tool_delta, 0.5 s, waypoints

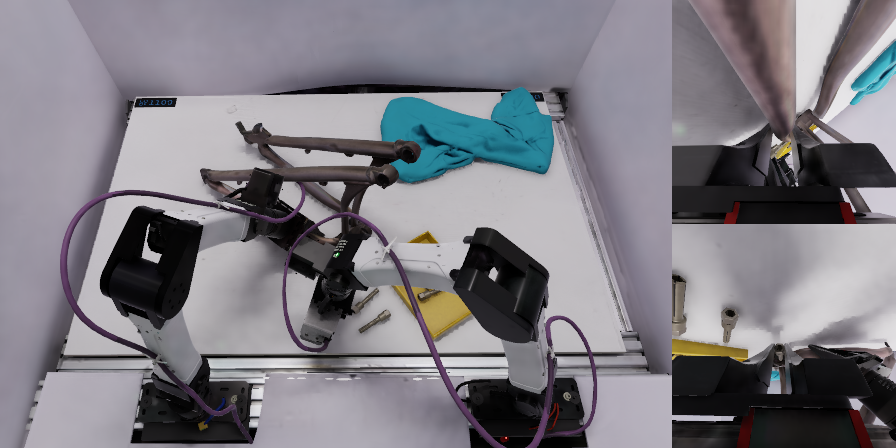R -15 915 412, -11 97 21, -95 -16 27, 17. L -67 924 512, 44 83 34, 51 -55 66, 28. Camera 953, -2 86 51, 100 2 0

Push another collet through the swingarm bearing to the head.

R492494504502500500483 L504503499500500500472
